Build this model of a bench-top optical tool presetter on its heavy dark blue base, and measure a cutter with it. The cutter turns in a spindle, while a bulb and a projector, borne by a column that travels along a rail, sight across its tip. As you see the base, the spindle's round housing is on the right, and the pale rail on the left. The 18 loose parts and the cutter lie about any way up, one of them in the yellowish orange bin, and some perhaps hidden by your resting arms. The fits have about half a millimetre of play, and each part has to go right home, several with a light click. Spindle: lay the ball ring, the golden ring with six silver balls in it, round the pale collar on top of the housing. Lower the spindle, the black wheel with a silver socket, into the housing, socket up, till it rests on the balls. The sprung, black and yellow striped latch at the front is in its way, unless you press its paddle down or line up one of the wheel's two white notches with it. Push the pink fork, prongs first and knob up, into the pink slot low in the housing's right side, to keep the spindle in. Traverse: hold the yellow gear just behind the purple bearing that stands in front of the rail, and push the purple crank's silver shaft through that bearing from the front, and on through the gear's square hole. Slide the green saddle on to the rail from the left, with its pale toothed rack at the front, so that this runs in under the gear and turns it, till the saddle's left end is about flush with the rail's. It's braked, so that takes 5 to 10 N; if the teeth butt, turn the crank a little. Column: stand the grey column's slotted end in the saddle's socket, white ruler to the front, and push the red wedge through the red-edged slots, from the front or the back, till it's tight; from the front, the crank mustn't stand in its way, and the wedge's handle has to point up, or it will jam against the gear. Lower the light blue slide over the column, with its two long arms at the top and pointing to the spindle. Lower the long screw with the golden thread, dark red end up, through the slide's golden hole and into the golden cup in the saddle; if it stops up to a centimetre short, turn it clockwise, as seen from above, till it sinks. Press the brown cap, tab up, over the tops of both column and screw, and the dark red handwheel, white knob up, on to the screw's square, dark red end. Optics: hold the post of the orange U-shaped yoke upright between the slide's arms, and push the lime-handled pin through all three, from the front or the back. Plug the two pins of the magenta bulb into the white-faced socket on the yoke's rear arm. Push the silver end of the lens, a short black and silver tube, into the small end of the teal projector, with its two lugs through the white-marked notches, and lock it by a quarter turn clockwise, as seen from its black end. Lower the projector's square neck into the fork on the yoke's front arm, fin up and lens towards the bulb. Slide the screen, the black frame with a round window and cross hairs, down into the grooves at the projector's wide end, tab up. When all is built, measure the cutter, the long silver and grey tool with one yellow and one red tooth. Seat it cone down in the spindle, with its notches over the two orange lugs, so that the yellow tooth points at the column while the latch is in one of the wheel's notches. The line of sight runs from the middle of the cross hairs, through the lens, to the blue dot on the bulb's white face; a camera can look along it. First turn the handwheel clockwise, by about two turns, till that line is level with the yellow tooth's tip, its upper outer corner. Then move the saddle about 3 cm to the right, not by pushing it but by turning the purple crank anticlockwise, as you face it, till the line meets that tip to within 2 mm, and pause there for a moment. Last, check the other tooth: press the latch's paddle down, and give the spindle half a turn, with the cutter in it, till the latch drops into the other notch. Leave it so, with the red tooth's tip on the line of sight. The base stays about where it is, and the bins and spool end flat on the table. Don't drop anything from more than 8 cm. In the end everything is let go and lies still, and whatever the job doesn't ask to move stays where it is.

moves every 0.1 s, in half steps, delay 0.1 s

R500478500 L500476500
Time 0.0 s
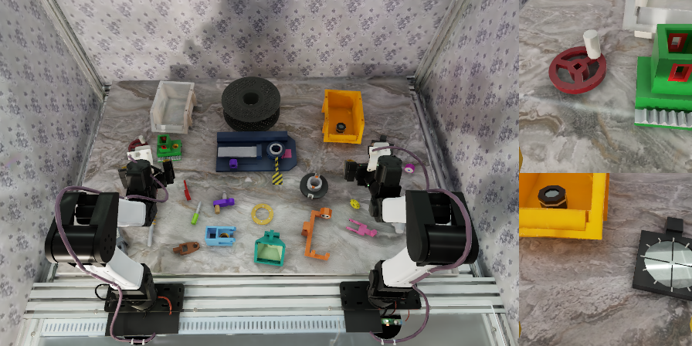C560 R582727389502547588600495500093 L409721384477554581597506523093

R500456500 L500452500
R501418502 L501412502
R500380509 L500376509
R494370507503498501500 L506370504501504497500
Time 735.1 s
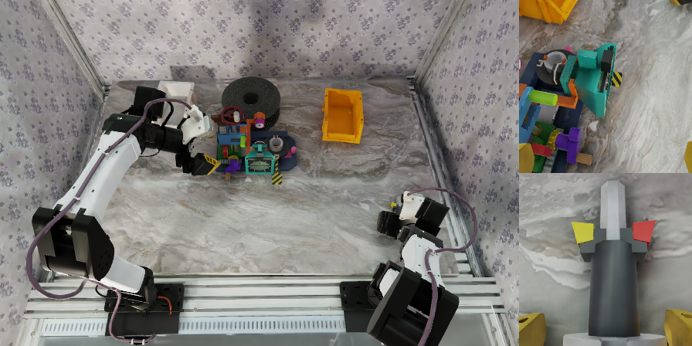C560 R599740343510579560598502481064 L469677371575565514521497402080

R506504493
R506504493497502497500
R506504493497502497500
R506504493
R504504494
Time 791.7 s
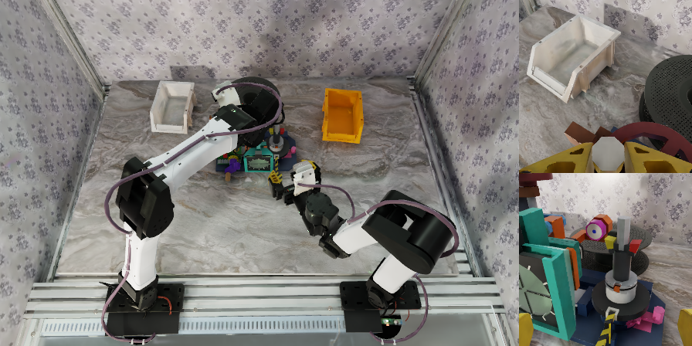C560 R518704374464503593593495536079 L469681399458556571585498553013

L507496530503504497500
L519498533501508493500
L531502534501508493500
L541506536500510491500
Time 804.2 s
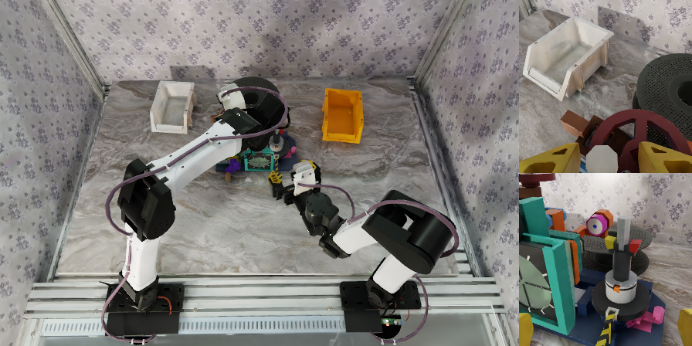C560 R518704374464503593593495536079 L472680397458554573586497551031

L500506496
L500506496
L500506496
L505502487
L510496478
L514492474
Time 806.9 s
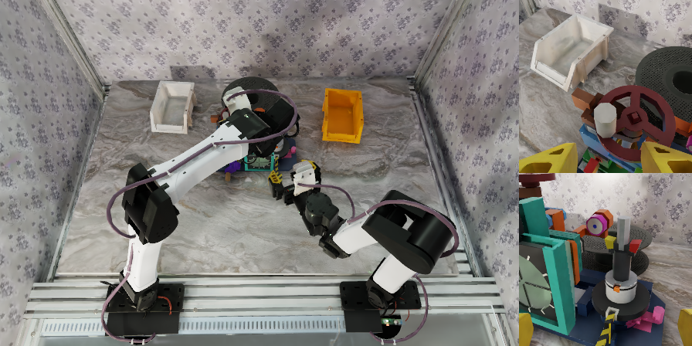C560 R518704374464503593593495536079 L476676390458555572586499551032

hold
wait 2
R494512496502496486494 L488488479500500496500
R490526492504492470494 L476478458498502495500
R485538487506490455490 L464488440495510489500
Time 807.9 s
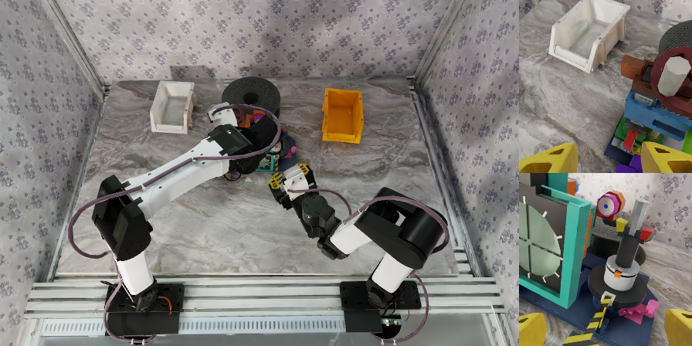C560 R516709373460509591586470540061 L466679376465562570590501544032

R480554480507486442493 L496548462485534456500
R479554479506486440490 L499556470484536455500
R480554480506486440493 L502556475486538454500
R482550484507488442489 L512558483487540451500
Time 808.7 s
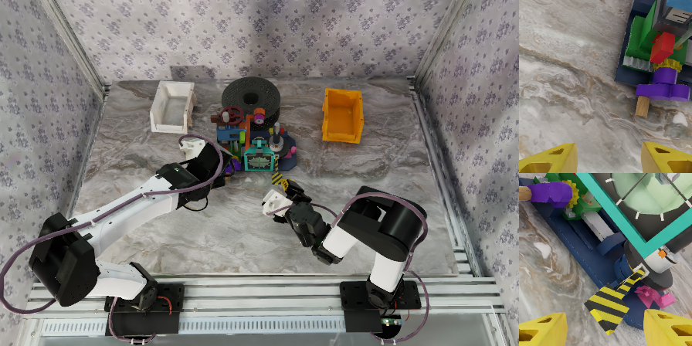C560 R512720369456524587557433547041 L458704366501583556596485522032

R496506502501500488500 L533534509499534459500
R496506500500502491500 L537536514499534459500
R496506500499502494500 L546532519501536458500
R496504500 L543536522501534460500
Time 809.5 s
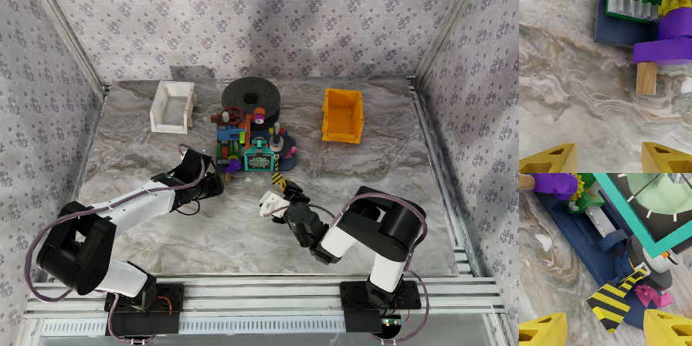C560 R512720369458525587554430546041 L460724369526587542594468508032

L534496526512516477500
L531494525511512482500
L529494524510510482500
L527494525510510484500
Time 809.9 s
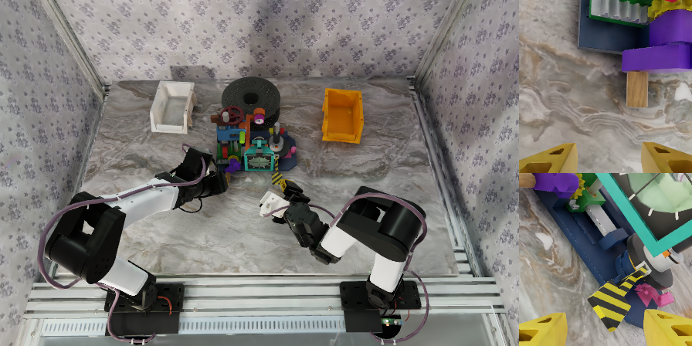C560 R512720369458525587554430547041 L462727371529586541594465506032

L528488527512510483500
L528484531512510483500
L526480528512508483500
L525476526512508483500
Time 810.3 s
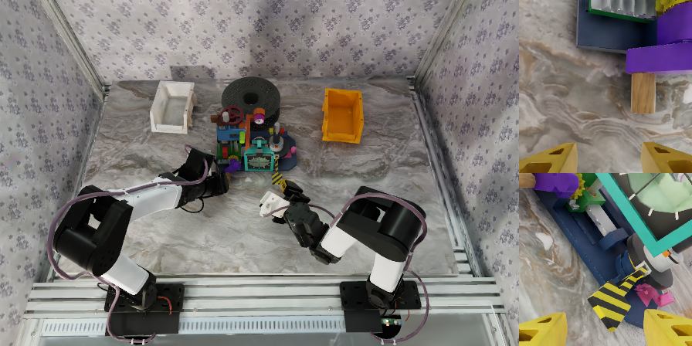C560 R512720369458525587554430547041 L462730371529587540594466505032

L525468526514508483500
L525468526514508483500
L522468525514508483500
L522468525512508483500
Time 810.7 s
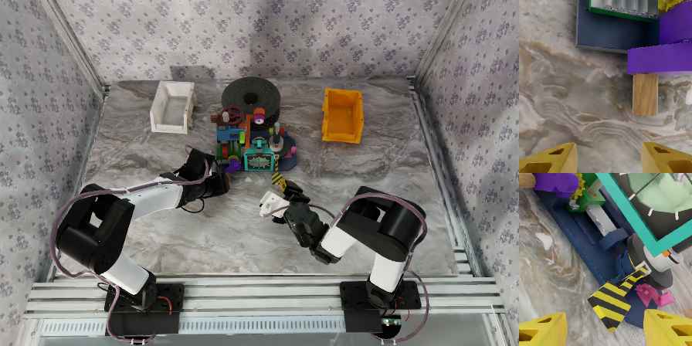C560 R512720369458525587554430547041 L463729372531586541593465505032

L521472521510506484500
L518476516510506489500
L515480513507504492500
L509484509506502495500
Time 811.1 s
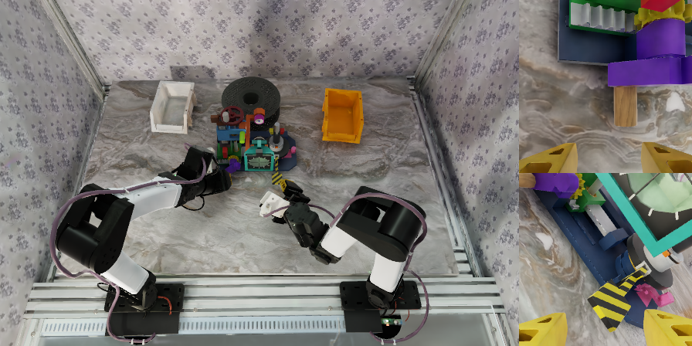C560 R512720369458525587554430547041 L465727374536583543591459501032

L502490505
L499492503
L498494501
L497496499
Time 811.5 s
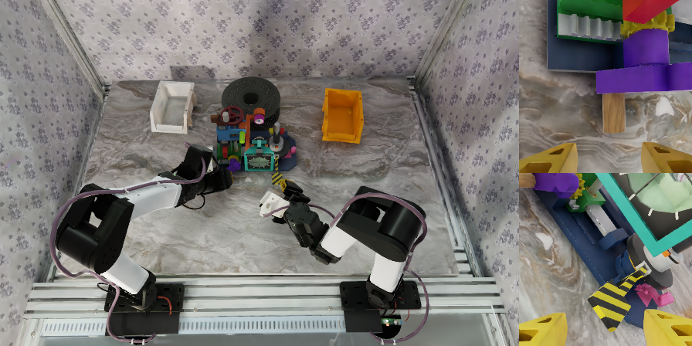C560 R512720369458525587554430547041 L465727375538582544591458500032

L497496499
L497496499
L497496499
hold
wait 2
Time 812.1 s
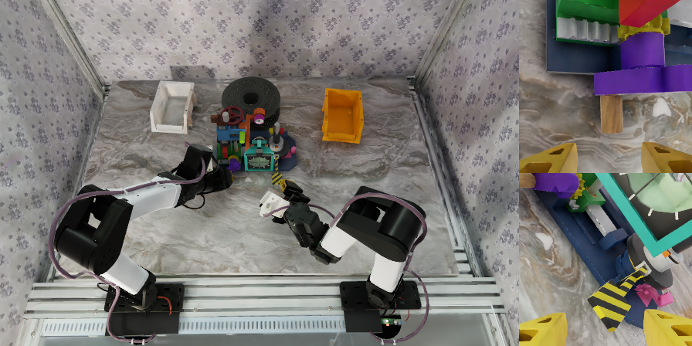C560 R512720369458525587554430546041 L465726375538581544591458500032

L497504499
L497504499
L504512505
L513520509
L513520509
L515528513
L516530515
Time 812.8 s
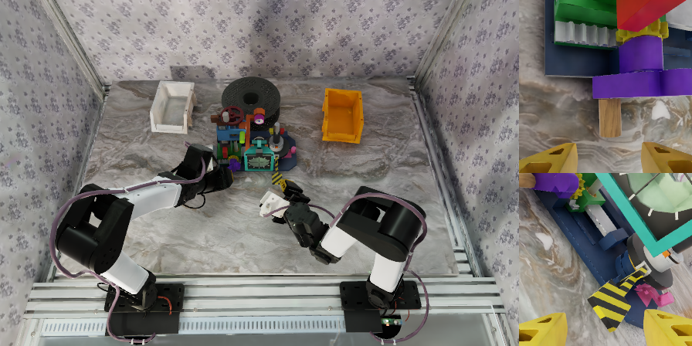C560 R512720369458525587554430546041 L466726375538581545591458499032

L516532517
L516528517
L516528517
L516524515
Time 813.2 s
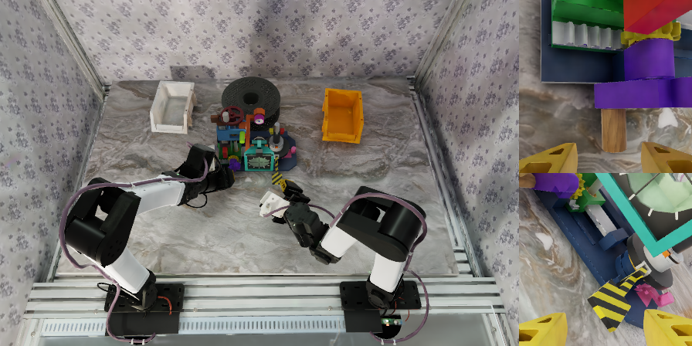C560 R512720369458525587554430546041 L467729377538581544591458499032

L515526513
L516526510
L515524509
L511522506
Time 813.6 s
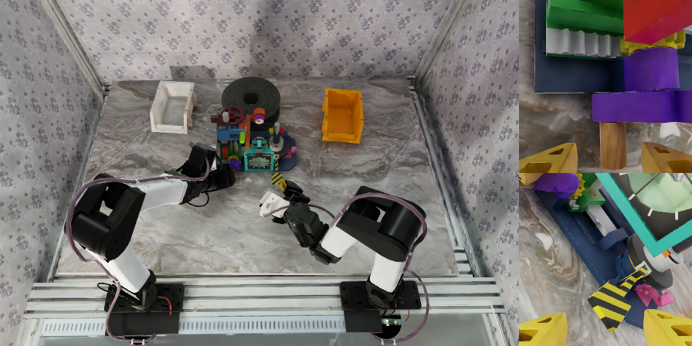C560 R512720369458525587554430546041 L467731379538581545591458499032

L511518504
L511518504
L510518502
L510518502
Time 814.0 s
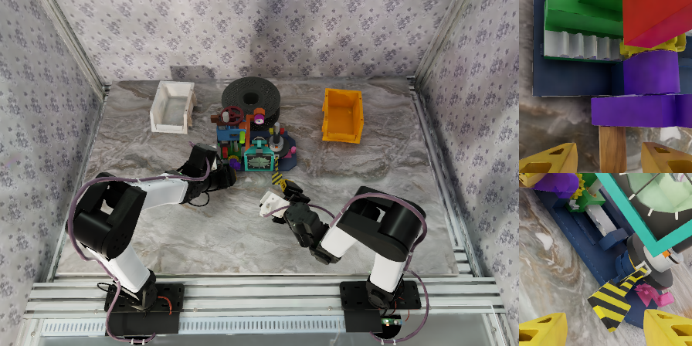C560 R512720369458525587554430546041 L468731379538581545591458499032

L508516499
L506510499
L503504501
hold
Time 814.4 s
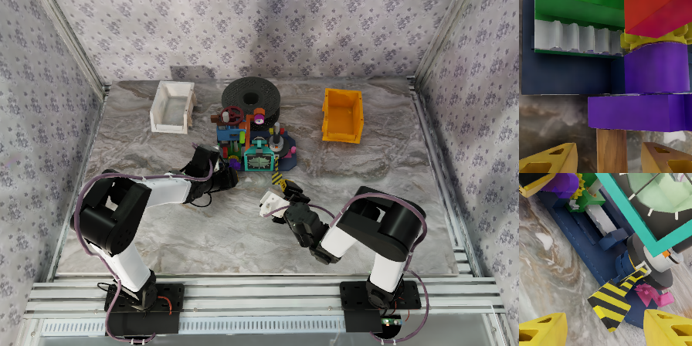C560 R512720369458525587554430547041 L469733379538582544591458500032

hold
hold
L500500500500500500487
L500500500500500500487
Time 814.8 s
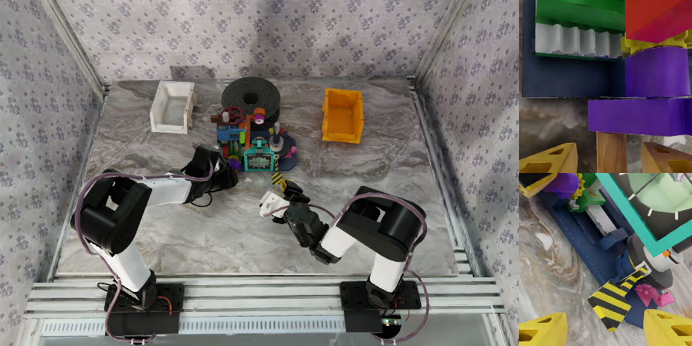C560 R512720369458525587554430547041 L469733379538581544591458500026

L500500500500500500493
hold
hold
hold
L500500500500500500486
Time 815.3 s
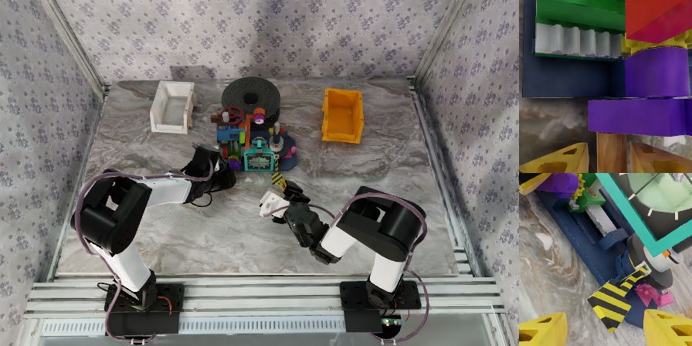C560 R512720369458525587554430547041 L469733379538581544591458500020

L500500500500500500486
L499502498500500500492
L499502498500500500493
L499502498500500500493
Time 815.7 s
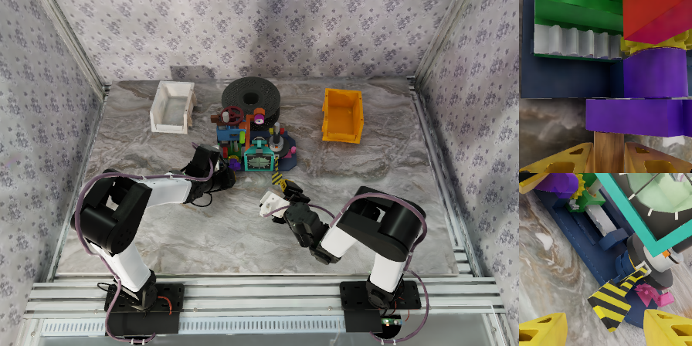C560 R512720369458525587554430547041 L469733379538581544591458500014

hold
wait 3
L506506495499502498508
L514508492499504498500
L516510491
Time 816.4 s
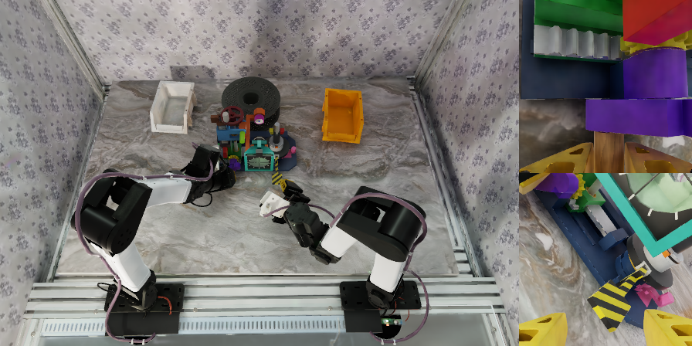C560 R512720369458525587554430546041 L469733379538581544591458500014

L516508493
L519508494
L523508494
L529506496500506496500
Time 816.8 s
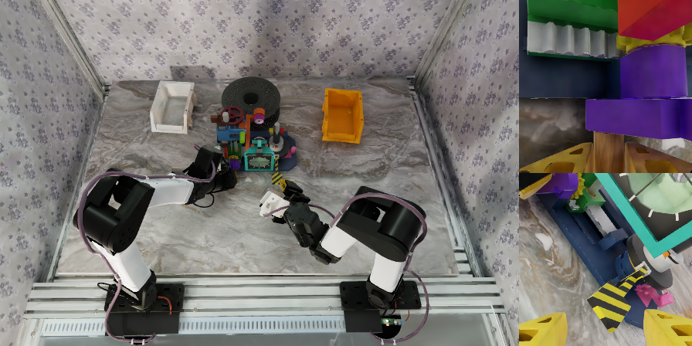C560 R512720369458525587554430546041 L470734379536581546591459501014

L531504497500506496500
L529504496500508496500
L534502498500508496500
L536498497498508495500
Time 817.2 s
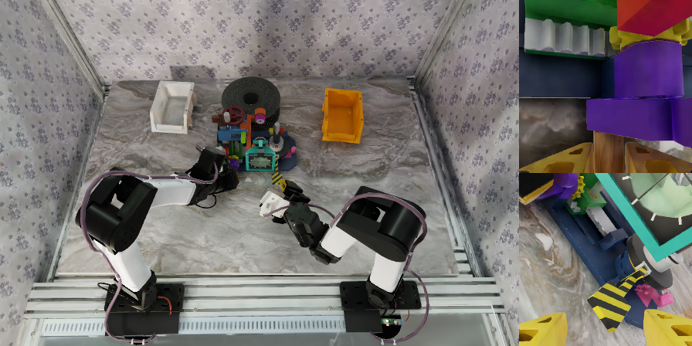C560 R512720369458525587554430546041 L471734379536581546591459501014

L534498498498508495500
L532498498498508495500
L532498498499508494500
L531498497499508492500
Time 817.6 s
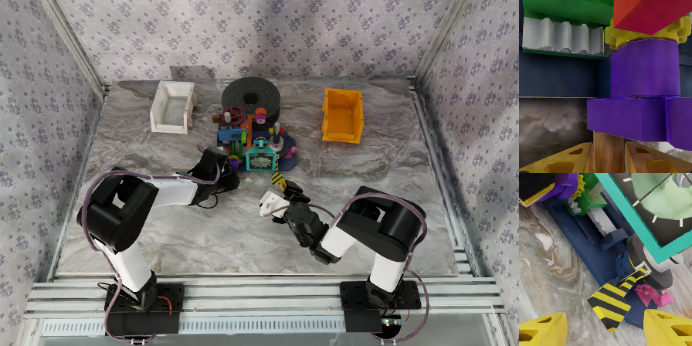C560 R512720369458525587554430546041 L472734379534581547592460502014

L531498497499510492500
L531498497499510492500
L531498497499510492500
L531498497499510492500
L531498497499510492500
L531498497499510492500
L531498497499510492500
L531498497499510492500
L531498497499510492500
L531498497499510492500
L531496495497512488500
L530494493497516484500
L534494493498516486500
L541492493498516486500
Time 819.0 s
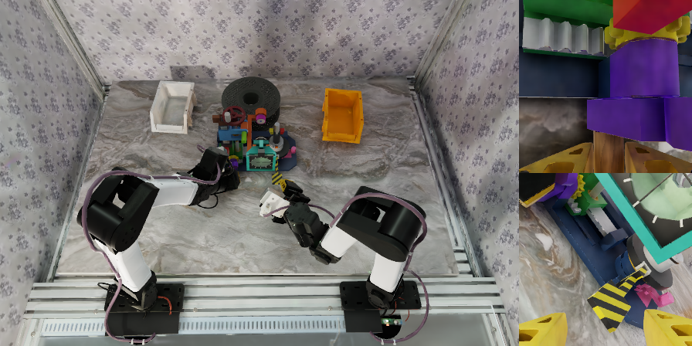C560 R512720369458525587554430546041 L472734379534581547592460502014

L544490495500516485500
L547488496500514485500
L548488495500514485500
L551486496500514485500
L551486496500514485500
L551486496500514485500
L551486496500516485500
L551486496500516485500
L551486496500516485500
L551486496500516485500
L551486496500516485500
L551486496500516485500
L551486496500516485500
L549486497500516485500
L551486496500516485500
L551486496500516485500
L549486497500516485500
L500500500500500500500
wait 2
L505500498
L512496497499508492509
L516494497497516488500
L516494497497516488500
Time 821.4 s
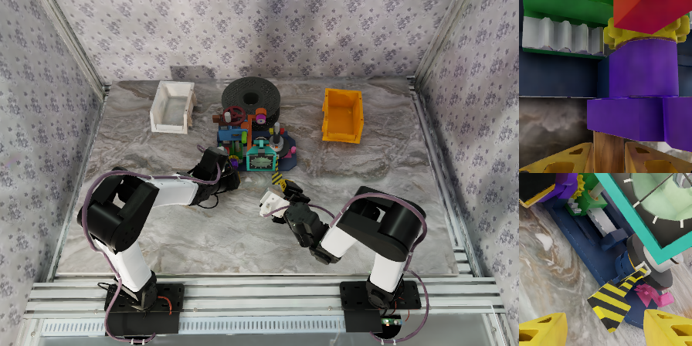C560 R512720369458525587554430546041 L472734379535581547592460502014

L523492494497516488500
L530492489499518487500
L528492489499518487500
L530492489499518487500
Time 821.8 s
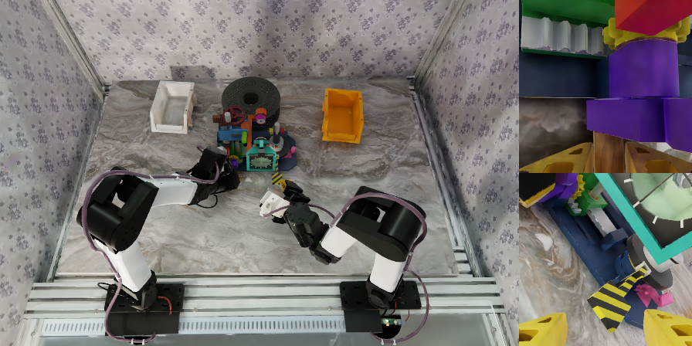C560 R512720369458525587554430546041 L472734379536581546591458502014

L532492488498518486500
L534492487498518486500
L534492487498520486500
L535492486498520486500
L535492486498520486500
L534492487498520486500
L534492487498520486500
L535492486498520486500
L534492487499518487500
L534492487499518487500
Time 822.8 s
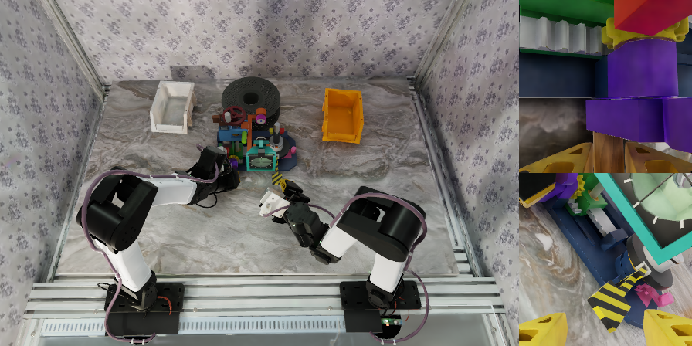C560 R512720369458525587554430546041 L472734379537581545591458500014

L532492488497516488500
L530492489497514488500
L524492489498512490500
L524494489499510492500
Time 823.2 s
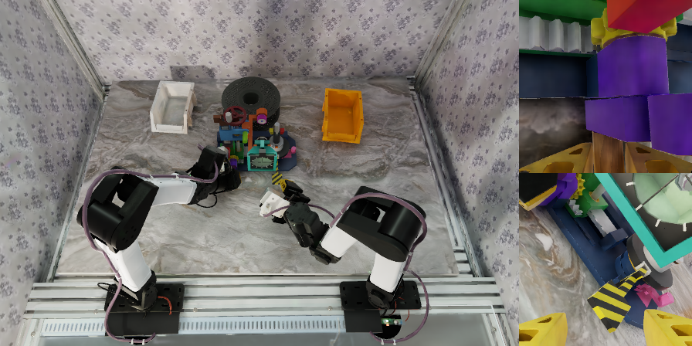C560 R512720369458525587554430546041 L473734379540581544590457498014

L524494489499510492500
L524494489499510492500
L524494489499510492500
L524494489499510492500
L524494489499510492500
L524494489499510492500
L524492489499510492500
L524494489499510492500
L524492491499506492500
L525492493497504493500
L528490494499504492500
L530490493499504492500
L532488494499504492500
L535486495499504492500
L540486495499504492500
L542484496499504492500
L543482498500504491500
L546480499500504491500
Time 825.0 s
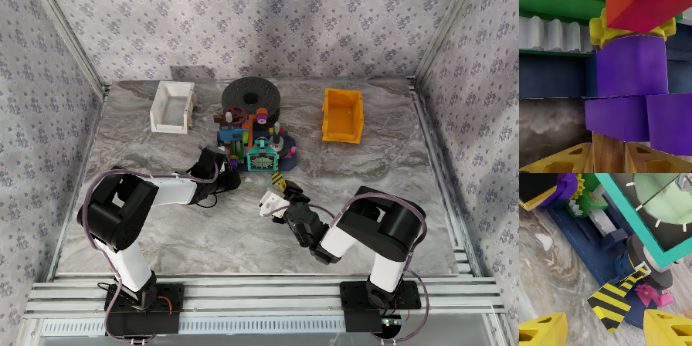C560 R512720369458525587554430546041 L473734379539581544590457498014

L548478498500504491500
L550476499500504491500
L553472500499504489500
L553470500499504489500
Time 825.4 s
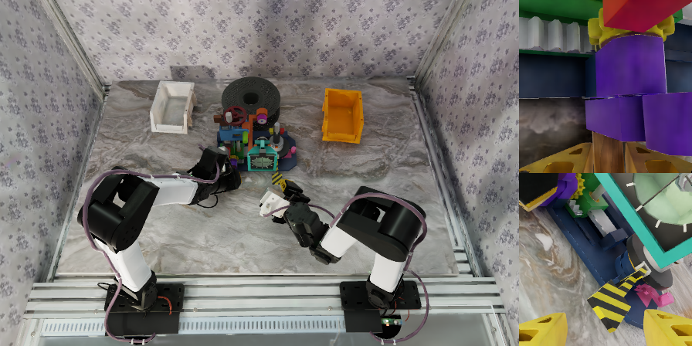C560 R512720369458525587554430546041 L473734379538581545591458499014

L551468501501504488500
L536470501500500491500
L520478500499498494500
L516480501
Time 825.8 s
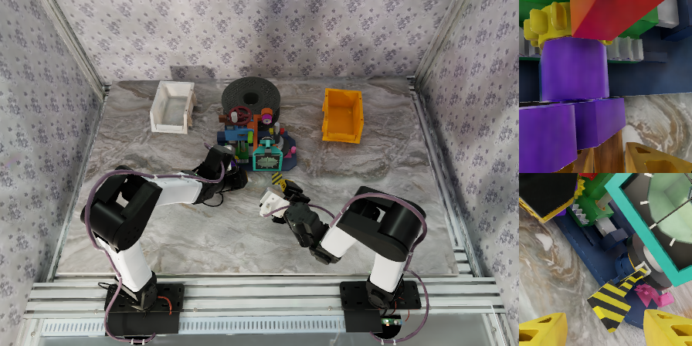C560 R512720369458525587554430546041 L478732379542579544589456496015

L515480500
L516480501
L515480500
L515480500
L515482500
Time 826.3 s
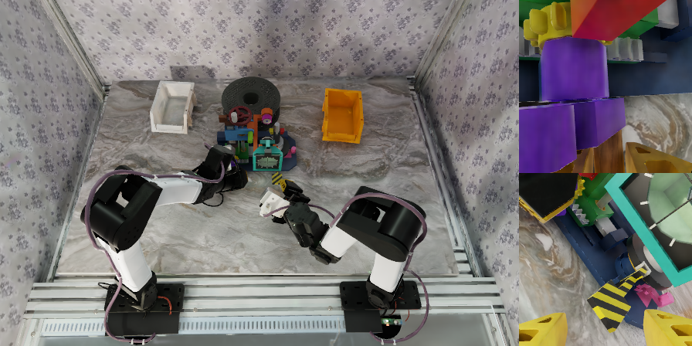C560 R512720369458525587554430546041 L478732379542580544589455497015

L513482500
L513482500
L513482500
L513482500
L513482500
L513482500
L513482500
L512482501
L512484501
L513482500
L515480504502498499500
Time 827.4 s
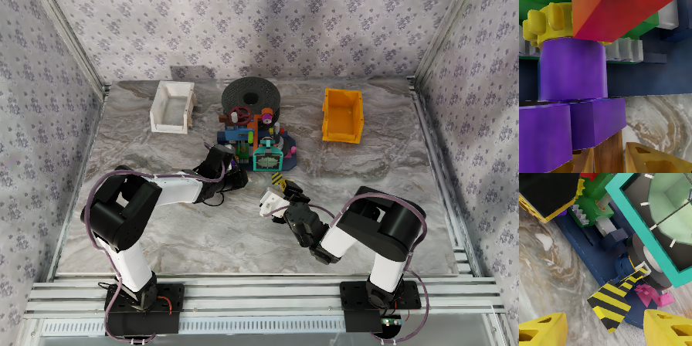C560 R512720369458525587554430546041 L478732379542580544589455497015

L518478505504496498500
L516478506504496498500
L516478506505498496500
L516476506505498496500
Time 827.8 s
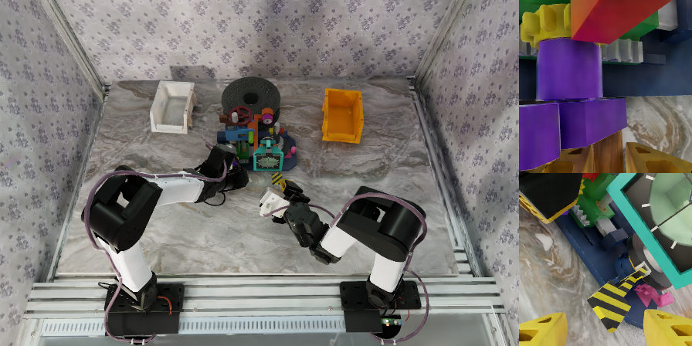C560 R512720369458525587554430546041 L479732379540581544590456499015

L516476506505498496500
L517474508505500496500
L517472508505500496500
L517472508506500495500
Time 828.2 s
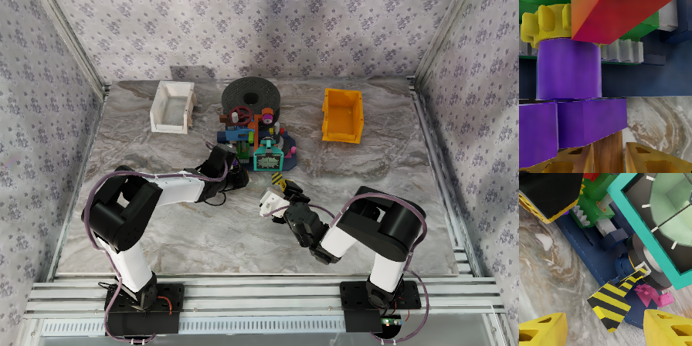C560 R512720369458525587554430546041 L479732379539581544590457500014

L515472509506500495500
L514474507506500495500
L512474508506498495500
L512474508506498495500
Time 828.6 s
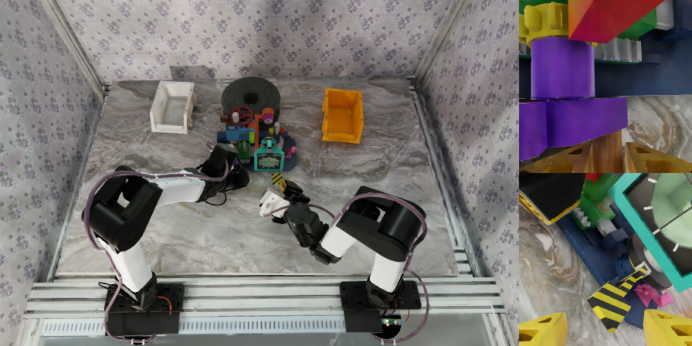C560 R512720369458525587554430546041 L479731379539581544590457500014

L512474508506498495500
L512474508506498495500
L512474508506500495500
L512474508506500495500
L512474508506500495500
L512474508506500495500
L510474508506500495500
L512474508506500495500
L510476508506500495500
L510474508506500495500
L513476509506500495500
L515476509506500495500
L515474509506500495500
L515472509506498495500
L515472509506498495500
L515470509506500495500
L515470509506500493500
L515470509506500493500
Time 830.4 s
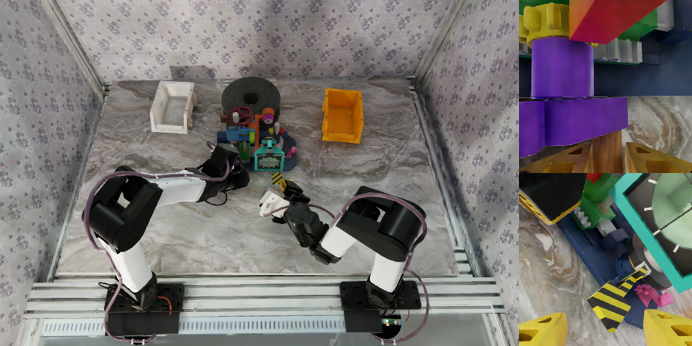C560 R512720369458525587554430546041 L480731379538581544590457500014

L515470509506500493500
L515470509506500493500
L515470509506500493500
L515470509507500492500
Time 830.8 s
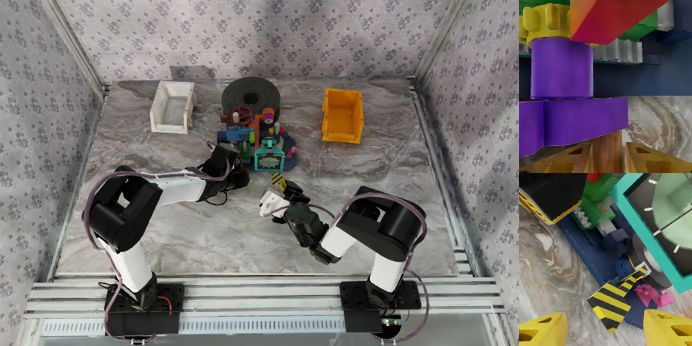C560 R512720369458525587554430546041 L480731379538582544590457501014

L515470509508500494500
L515472509508502494500
L513470509508502494500
L513472509507502492500
L515472509507502492500
L515472509507502492500
L515470509507502492500
L515470509507502492500
L513472509507502492500
L513470509507502492500
L514468511507504492500
L514468511507502492500
L511466510507502492500
L512466512507502492500
L511466510507502492500
L512466512507502492500
L512466512507502492500
L511466510507502492500
L511466510507502492500
L511466510507502492500
L511468510508502494500
